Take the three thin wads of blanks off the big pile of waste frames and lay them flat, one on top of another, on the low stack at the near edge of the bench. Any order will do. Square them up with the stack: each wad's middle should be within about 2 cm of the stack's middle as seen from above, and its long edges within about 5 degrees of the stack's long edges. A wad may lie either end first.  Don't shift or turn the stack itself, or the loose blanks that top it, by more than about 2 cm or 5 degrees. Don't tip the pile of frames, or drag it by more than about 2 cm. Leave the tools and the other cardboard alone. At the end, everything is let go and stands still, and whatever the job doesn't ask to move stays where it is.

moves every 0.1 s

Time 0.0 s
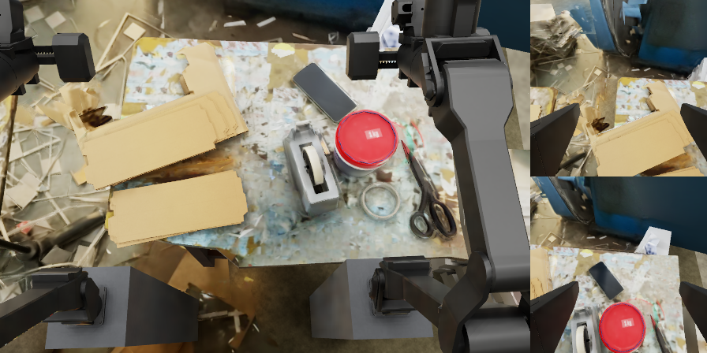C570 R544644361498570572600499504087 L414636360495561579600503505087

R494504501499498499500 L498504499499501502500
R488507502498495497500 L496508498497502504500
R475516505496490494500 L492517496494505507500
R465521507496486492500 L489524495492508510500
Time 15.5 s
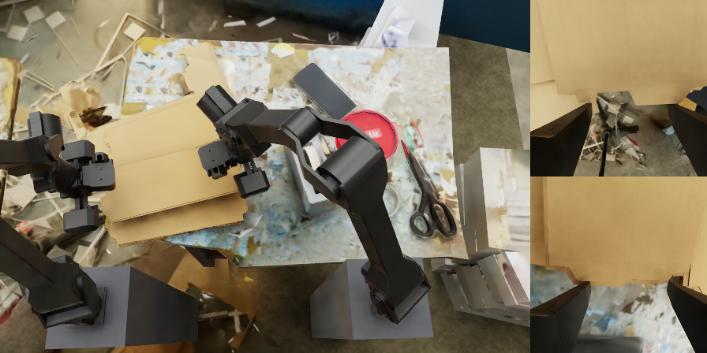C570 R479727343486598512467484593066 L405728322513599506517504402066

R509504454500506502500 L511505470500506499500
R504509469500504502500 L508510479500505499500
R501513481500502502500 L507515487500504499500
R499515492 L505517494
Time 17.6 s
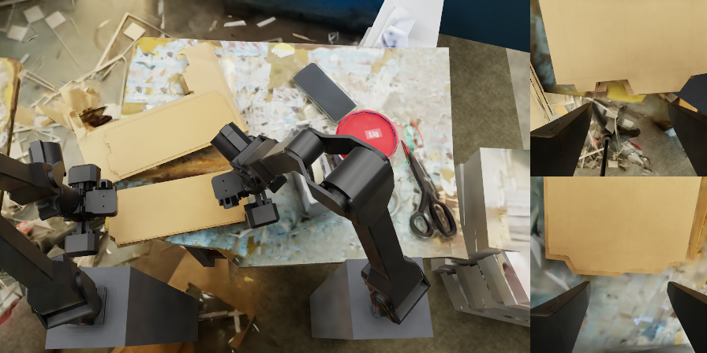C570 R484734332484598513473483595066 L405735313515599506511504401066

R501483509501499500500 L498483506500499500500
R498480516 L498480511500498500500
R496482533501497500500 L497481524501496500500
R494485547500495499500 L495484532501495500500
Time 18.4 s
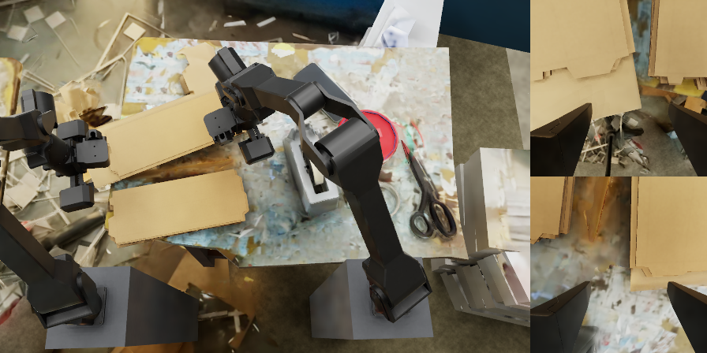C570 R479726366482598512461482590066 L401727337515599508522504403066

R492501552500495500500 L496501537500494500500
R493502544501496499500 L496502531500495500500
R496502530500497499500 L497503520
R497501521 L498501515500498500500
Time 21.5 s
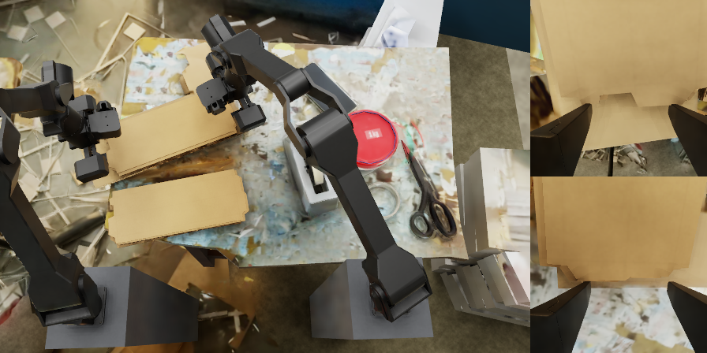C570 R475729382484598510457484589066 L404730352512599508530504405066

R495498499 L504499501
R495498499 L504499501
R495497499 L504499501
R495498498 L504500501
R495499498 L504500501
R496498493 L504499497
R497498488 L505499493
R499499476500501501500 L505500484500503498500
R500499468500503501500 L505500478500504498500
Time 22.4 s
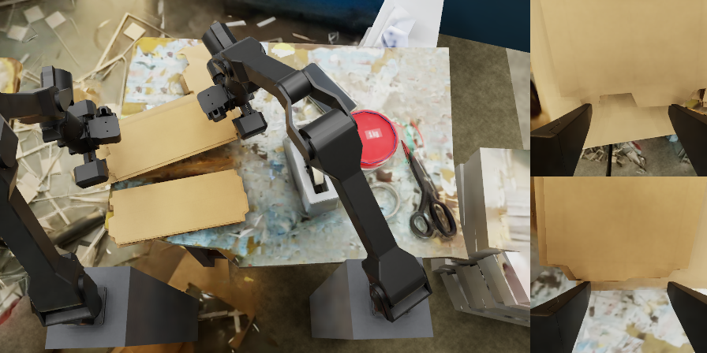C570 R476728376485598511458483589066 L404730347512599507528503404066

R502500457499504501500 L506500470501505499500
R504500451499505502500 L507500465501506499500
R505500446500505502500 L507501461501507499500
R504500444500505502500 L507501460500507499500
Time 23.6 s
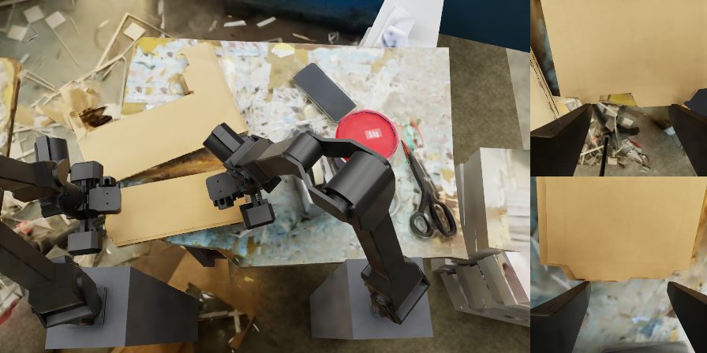C570 R482732331485598514472483595066 L407734314514599507512505401066

R496507501 L503509500
R496504500 L502505500
R497500500 L502502499
R497499500 L502501500
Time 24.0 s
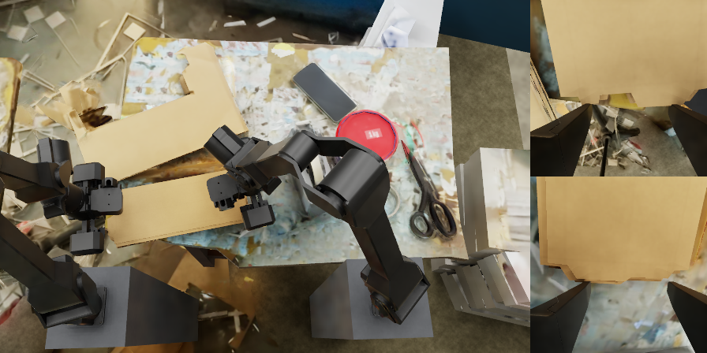C570 R482734331485598514472483595066 L407736314514599507512505401066

R497499500 L503501498
R496499501 L503501498
R497499500 L503500499
R497498500 L503500499
R497498500 L502500498
R497499500 L502500499
R501499501 L499500499
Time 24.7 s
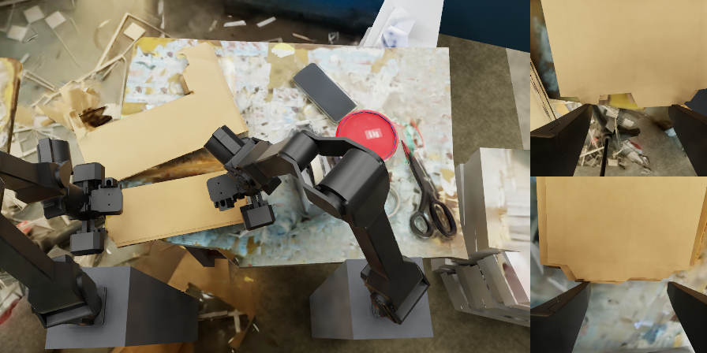C570 R482734331485598514472483595066 L407736314514599507512505401066

R505499502 L495500497
R506498503 L493500498
R507498502 L492500498
R507493501 L493494498
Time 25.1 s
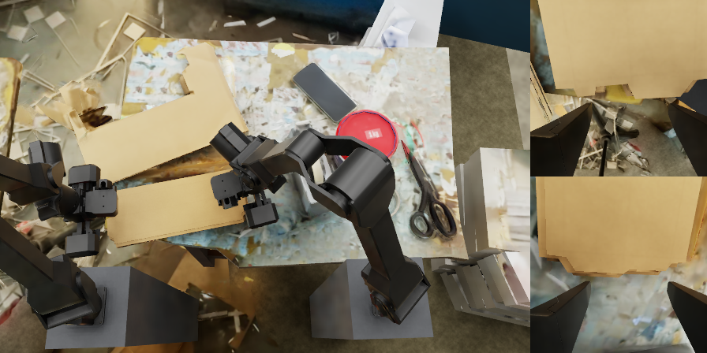C570 R484733332483598514473482595066 L405735313516598507512505401066

R508488501 L493488498500501501500
R509475501 L493475497
R511466501 L491465496
R511463501 L490461497
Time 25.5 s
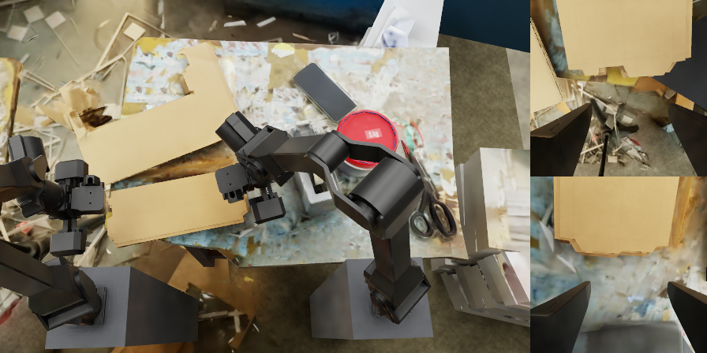C570 R487723332483598514473482595066 L402725312516599506511504401066

R510464501 L492464496
R507475501 L494475498
R504484500 L497485498
R501494500 L499494500
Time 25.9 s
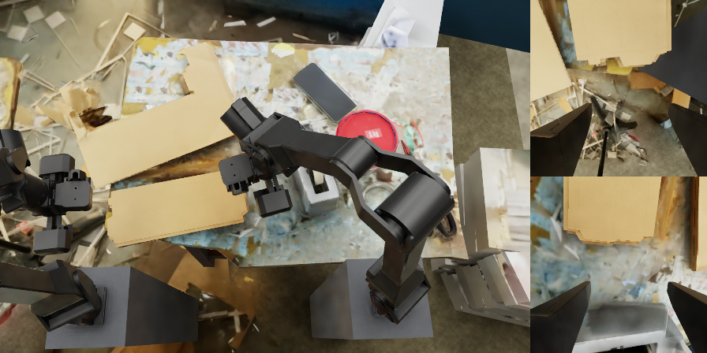C570 R490714333483598514473482595066 L400716311516599506511504401066

R501498500 L499498500
hold
hold
hold
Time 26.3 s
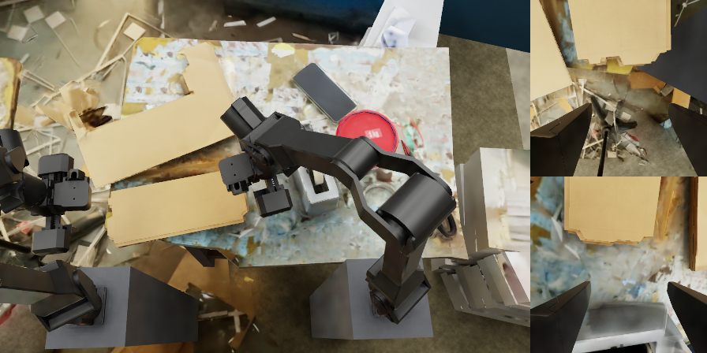C570 R490714333483598514473482595066 L400716311516599506511504401066

hold
hold
hold
hold
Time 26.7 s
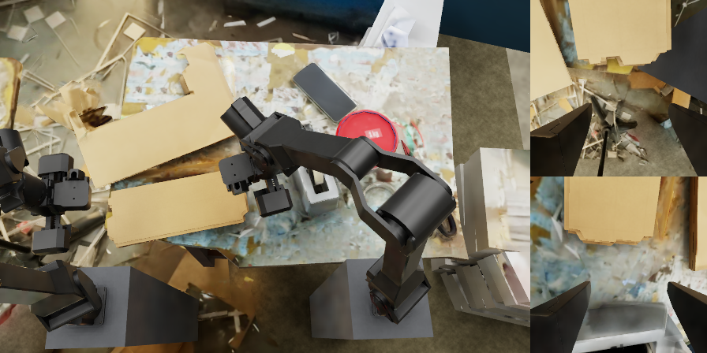C570 R490714333483598514473482595066 L400716311516599506511504401066

hold
hold
hold
hold
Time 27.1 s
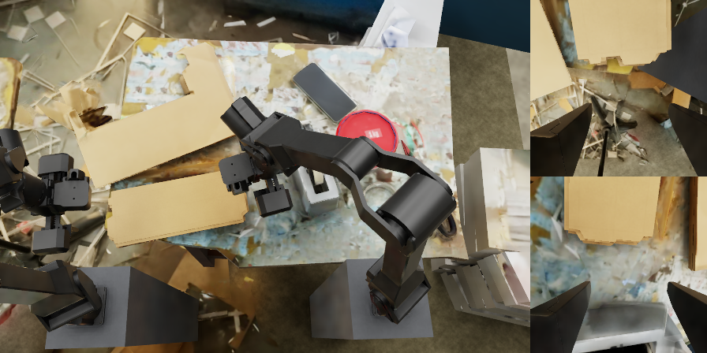C570 R490714333483598514473482595066 L400716311516599506511504401066

done
